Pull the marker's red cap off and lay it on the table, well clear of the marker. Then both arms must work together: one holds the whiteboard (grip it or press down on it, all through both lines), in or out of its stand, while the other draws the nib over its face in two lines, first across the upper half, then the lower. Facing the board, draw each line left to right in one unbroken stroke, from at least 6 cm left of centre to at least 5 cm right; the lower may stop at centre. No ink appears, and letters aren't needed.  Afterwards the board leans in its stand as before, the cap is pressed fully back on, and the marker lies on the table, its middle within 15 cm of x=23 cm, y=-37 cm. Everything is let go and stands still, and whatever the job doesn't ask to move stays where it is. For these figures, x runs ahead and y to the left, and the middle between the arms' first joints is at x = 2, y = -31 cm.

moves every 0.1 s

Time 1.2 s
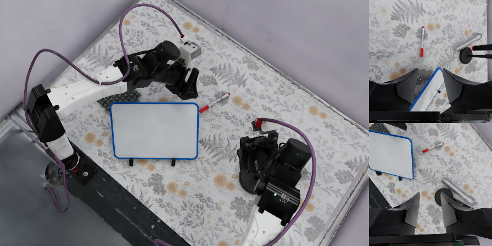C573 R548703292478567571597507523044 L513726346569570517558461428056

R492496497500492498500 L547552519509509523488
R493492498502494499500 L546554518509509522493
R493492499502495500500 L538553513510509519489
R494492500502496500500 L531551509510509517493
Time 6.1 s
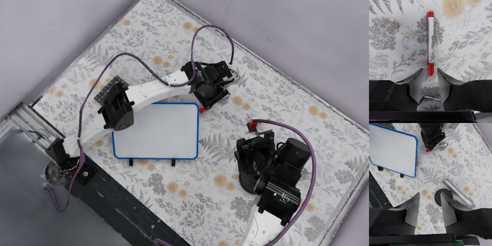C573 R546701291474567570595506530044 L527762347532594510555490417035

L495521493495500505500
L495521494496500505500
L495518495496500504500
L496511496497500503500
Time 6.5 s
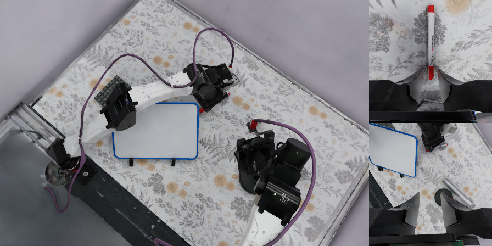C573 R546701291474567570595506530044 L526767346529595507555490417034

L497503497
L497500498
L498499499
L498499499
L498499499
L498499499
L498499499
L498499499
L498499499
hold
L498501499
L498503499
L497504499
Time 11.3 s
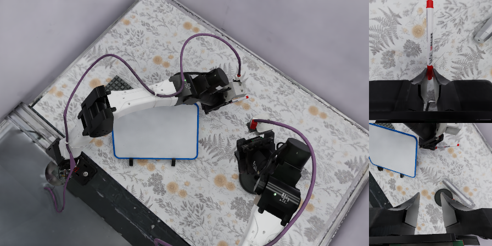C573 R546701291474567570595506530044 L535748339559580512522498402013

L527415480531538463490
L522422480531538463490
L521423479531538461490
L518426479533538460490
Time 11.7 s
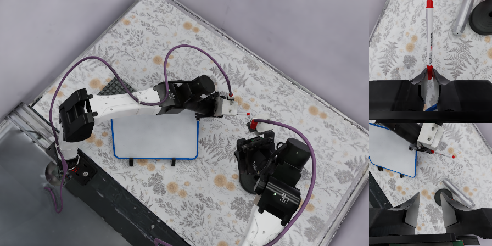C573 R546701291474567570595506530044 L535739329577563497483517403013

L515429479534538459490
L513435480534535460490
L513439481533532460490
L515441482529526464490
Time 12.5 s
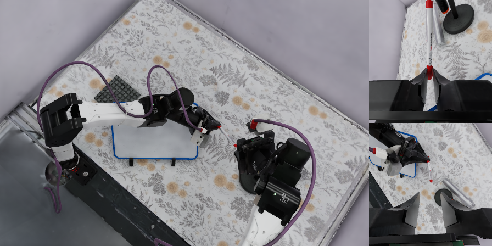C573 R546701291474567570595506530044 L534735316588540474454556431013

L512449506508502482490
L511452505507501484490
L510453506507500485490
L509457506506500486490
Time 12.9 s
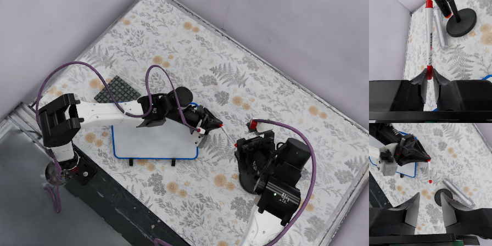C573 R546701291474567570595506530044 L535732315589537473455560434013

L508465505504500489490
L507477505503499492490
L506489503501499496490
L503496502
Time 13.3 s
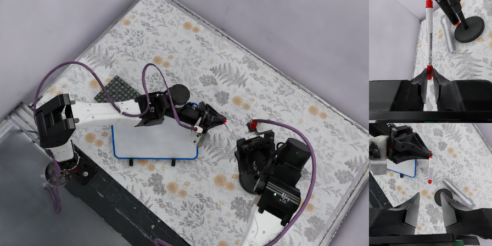C573 R546701291474567570595506530044 L537722316592528474462567437013

L502500502
L501503502
L500505501
L499506501
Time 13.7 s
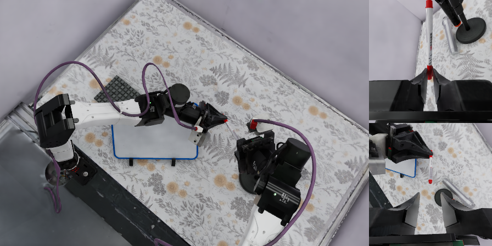C573 R546701291474567570595506530044 L537721316593527474463568437013

L499506501
L499506501
L499506501
L499506501
L499506501
L499506500
L499506500
R497510512 L499506500
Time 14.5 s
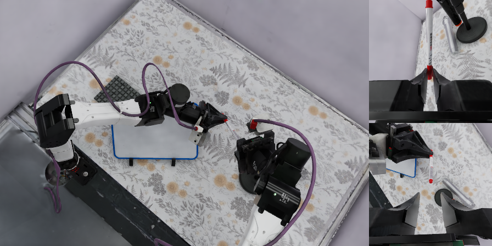C573 R546701291474567570595506530044 L537721317593527475463568437013

R494519523501501500500 L499505500
R492527533 L499505500
R491529538 L500505499
R495523538502503500500 L500505499
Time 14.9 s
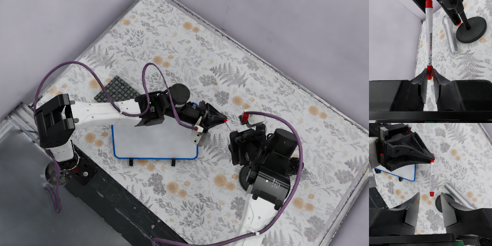C573 R542710299473568568595507531044 L537721316593528475463568437013

R496518534503503499500 L500504499
R497512527504503499492 L500504500
R498508522503503499492 L500504501
R499504515503502499494 L500503500
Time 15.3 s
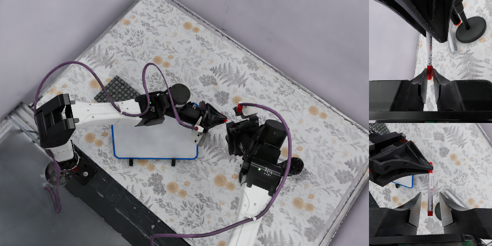C573 R541714305474567570595506530037 L537722316593528475462567436013

R500502510 L500502500
R500501506
R500501504
R500501503
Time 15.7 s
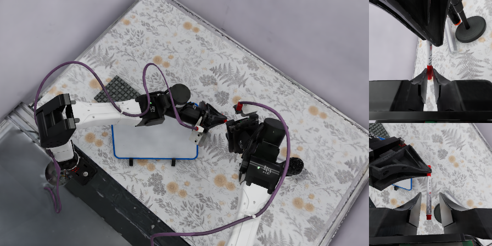C573 R541714307475566571596505529036 L537722316593528475462567436013

R499501502
R499501502
R499502501
hold
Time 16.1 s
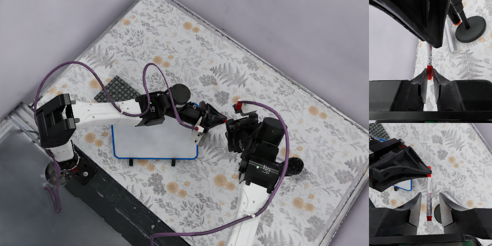C573 R541714308475565572596505529036 L537722316593528475462567436013

hold
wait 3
R499501500
R499502500
R498503501
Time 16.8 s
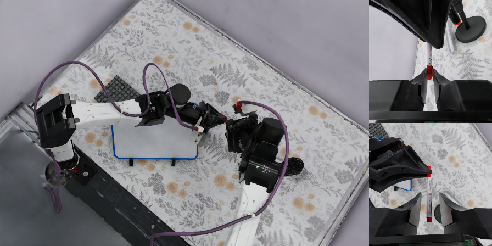C573 R541715308475566571596505528036 L537722316593528475462567436013

R497503501
R497502501500500500463
R498500501500500500463
R500498500500500500476
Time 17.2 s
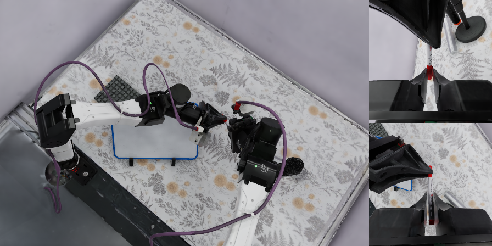C573 R540717308475566571596505529009 L537722317593528475462567436013

R500498500501500500491
R500498500501500500491
R500498500501500500491
R500498500
R500498500
R502496497 L499501501
R502493494 L499501502
R504489489 L498503504
R504485484 L497505506
R507479475 L496508510
R510473468 L495510514
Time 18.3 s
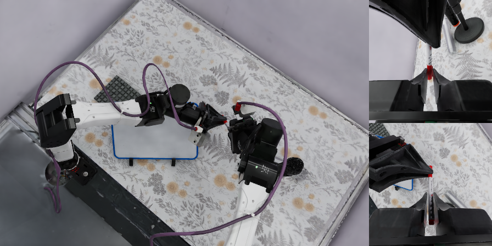C573 R540716307474566570595507529009 L537722315592527472461567437013

R498469466497499499491 L487507528499496502490
R486467467494499499491 L478507543497490506490
R462471475487500499491 L463508564493480512490
R441476481482501499491 L450509583491471518490
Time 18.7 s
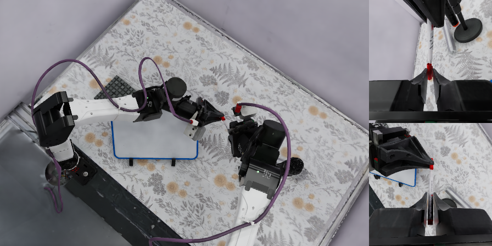C573 R537709303474569568595507529009 L533723324592528475462564433013

R422488488479503498491 L442509581488468521490
R419501495477506498491 L442503560486472520490
R429515499477512495491 L443508548484474521490
R437518501479517493491 L443515547483474522490
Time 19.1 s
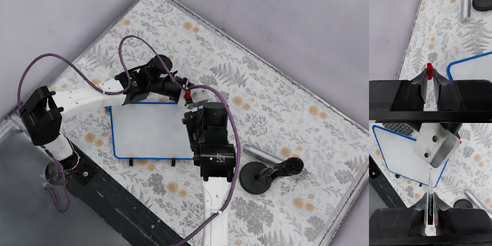C573 R508707305474579555595509531009 L516728345589546496472546416013

R439516500484519491491 L442521548483473523490
R439511500489520490491 L441525545483473523490
R440510499494520490491 L442529541483474524490
R441511499497521490491 L442535539482475525490
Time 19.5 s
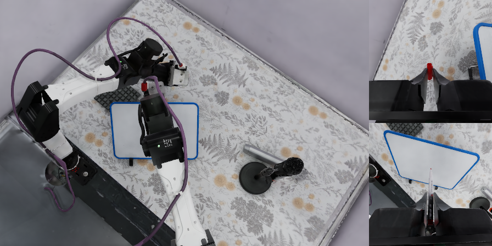C573 R482712307485585550598504521009 L500736359576564509488528405013

R441513496500520491491 L441541538482475526490
R442514496503520492491 L438543535482475526490
R448515495505519494491 L437541533482475526490
R453515496506517495491 L436537533483476525490
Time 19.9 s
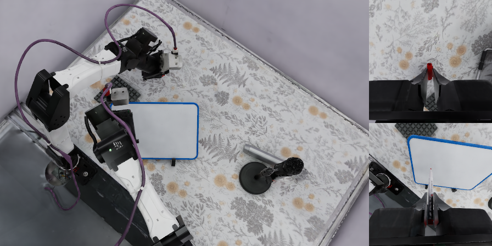C573 R458718306495585553599500510009 L482750371555583512508510401013

R468516500506515496491 L436532534485476523490
R479516505506513497491 L435530533486476522490
R496509506504510497491 L441525529488479519490
R503502507504508497491 L448521527491481516490
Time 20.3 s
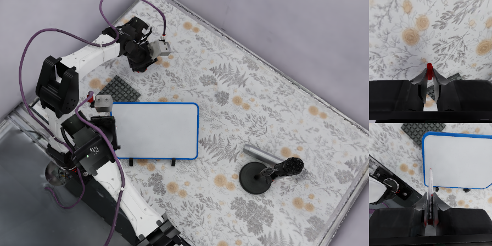C573 R448723305499583555600499504009 L467759382537592511528501404013

R509500507503506497491 L462518518494487512490
R508498505503504497491 L473516511496491509490
R508495504503503498491 L485512505498495505490
R508496503502503497491 L492509503499497503490
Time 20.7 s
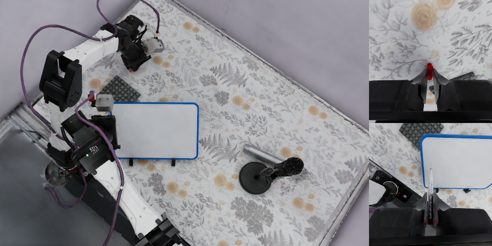C573 R449724306502582556600498500009 L458766386527596510538499408013

R507496502502503498491 L495506502
R506497501 L495506502
R505497500 L495506501
R503498499 L494506500
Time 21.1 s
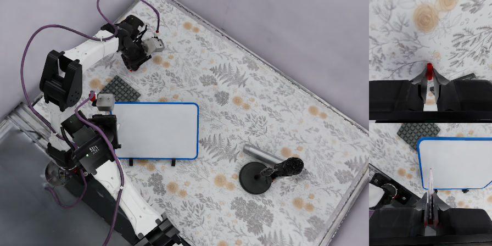C573 R450723307504581558600496498009 L458766387527596511539499408013

R503498499 L494506500
R502498498 L494505500
R502498498 L494505499
R502498498 L495503499
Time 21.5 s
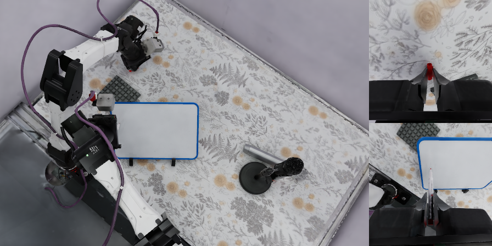C573 R450723307504581558600496498009 L457768387526596510540499408013

R502499498 L497501499
R502499498 L498501499
R502499499 L498501499
R501497499 L498501499
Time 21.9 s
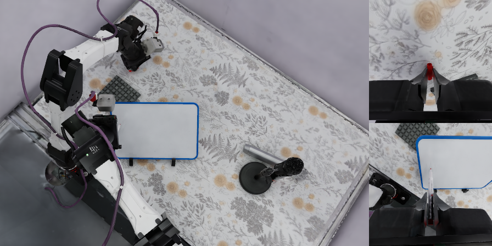C573 R450724307505582557600495498009 L457768387526596510540499408013

R501496500 L498501499
R500496499 L498501499
R500496499 L498501499
R500497499 L498501499
L498501499
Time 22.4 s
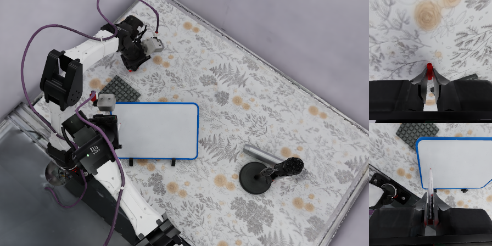C573 R450723307505581558600496498009 L457768387526596510540499408013

L498501499
L498501499
R499502500 L498501499
L499501499
L499501498
L499500499500500501523
L499500499500500500523
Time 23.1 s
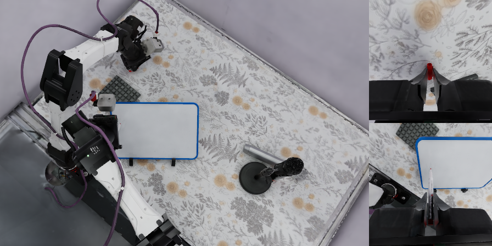C573 R451723306505581558600496498009 L457768387526596510540499408013

L499500499500500500520
L503499497
L504499496
L504499496
L504499496
L504491496
L503483497
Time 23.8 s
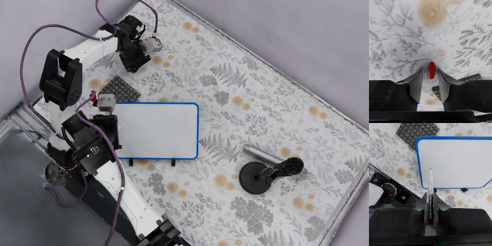C573 R450723306504582558600496498009 L455768388524596511541500409034

L499475489496501497500
L495466481493502495500
L488462466489502489500
L482459455487501483500
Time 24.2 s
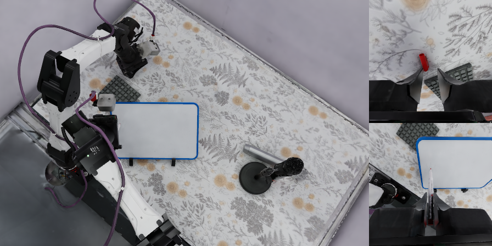C573 R450722306504581558600496498009 L451765379525597500541489409034

L474459446486500477500
R500502500 L473460443486499473500
R500502500 L477462442488498469505
R500502500 L480463443489497467505
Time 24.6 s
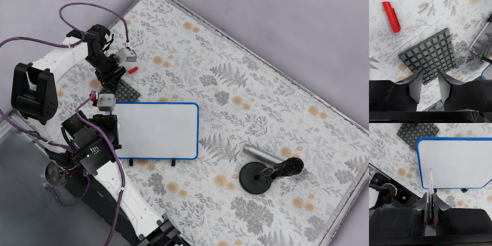C573 R450722306504581558600496498009 L440759362540591487543469415035

R500502500 L484462442492495465508
R500502500 L486461442493492464500
L493461439495488462506
R500502500 L499459438495485460500
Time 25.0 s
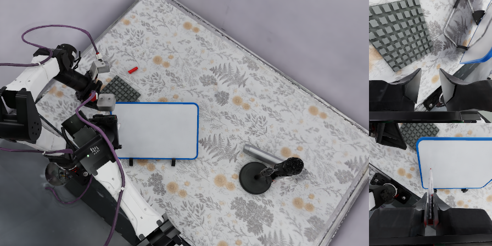C573 R450722306504581558600496498009 L430751339568572484542444428044

R500502500 L510461443496483461506
R500502500 L518463450497481462500
R500502500 L526469466499485468500
R500502500 L528474480500488474500
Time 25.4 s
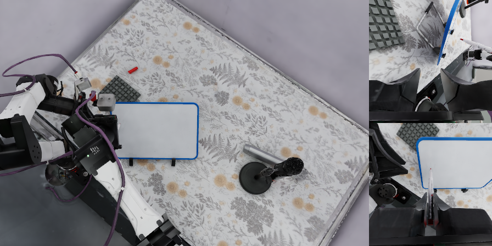C573 R450722306504581558600496498009 L432746321587548494536427441049

R500502500 L522478497503493482500
L515482505503495488500
L509484510504497491500
L507487511505497493500
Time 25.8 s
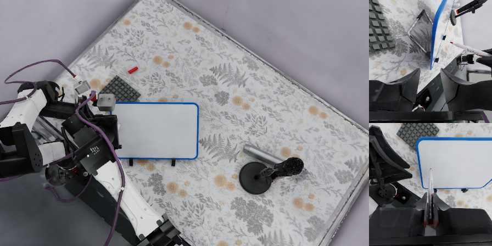C573 R450722306504581558600496498009 L435744319591541497532424444049

L506488510505498494500
L505489510505498495500
L504490509505499496500
L502492507504499497500
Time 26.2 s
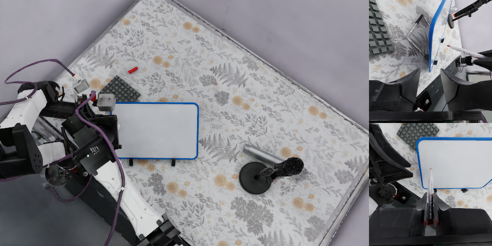C573 R450722306504581558600496498009 L436742320593538499530423444049

L501494506504500498500
L500496505503500500500
L499498504
L499500502
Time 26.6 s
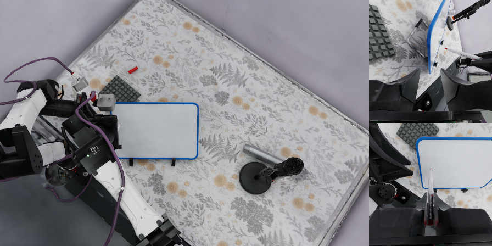C573 R450723306504582558600496498009 L437740322593536501529424442049

hold
hold
hold
L507505500
L514508500
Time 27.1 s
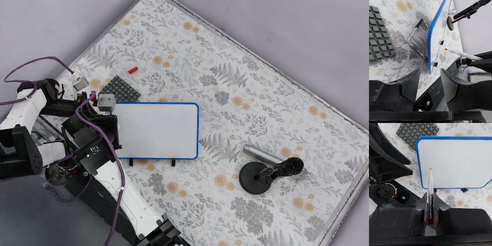C573 R450723306504582558600496498009 L437741322593537500529425440049

L519510500
L519512500498498499500
L516511503496496498491
L513509505495496498491
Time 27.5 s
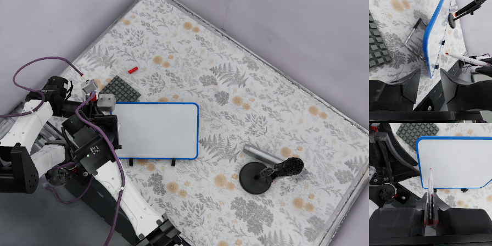C573 R450723306504582558600496498009 L443743321593538499529427438044

L508506505496496498479
L505504503496497499485
L502504501497497499490
L501505498497498499500
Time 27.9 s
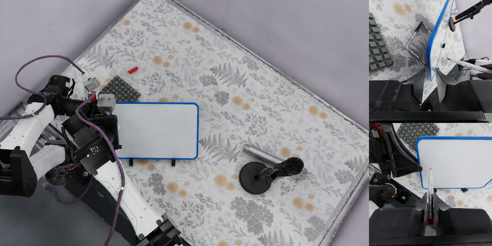C573 R450723306504582558600496498009 L444743323593537500530426440026

L501506497497499499500
L500506496
L500505497498500499474
L500503498499500500474
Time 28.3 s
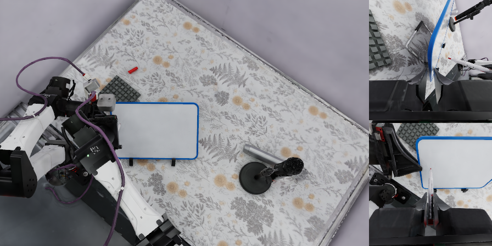C573 R450723306504582558600496498009 L444744322593537500530425441012

L500502499499500500484
L500501500499500500494
L500501500499500500494
L500501500499500500494
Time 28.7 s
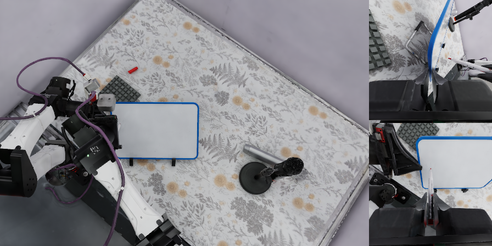C573 R450723306504582558600496498009 L444744322593536500529424441007

L500500499501500500494
L500499498503501500494
L500498497504501500494
L499497496506502501494
L499497497505502501494
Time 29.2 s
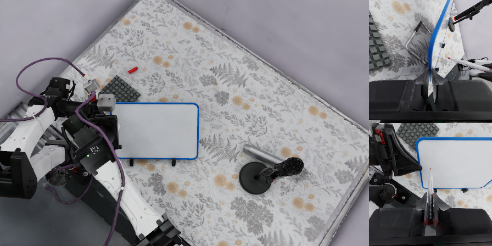C573 R450723306504582558600496498009 L444744321593536501529426440007

L500497498504502501494
L500498498503502501494
L500498498503501501494
L500498499503501501494
L500499499503501501494
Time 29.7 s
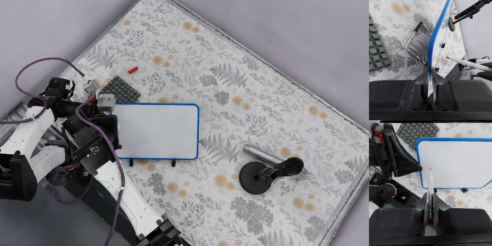C573 R450723306504582558600496498009 L445743321593536501529427438007

L499499499
hold
hold
hold
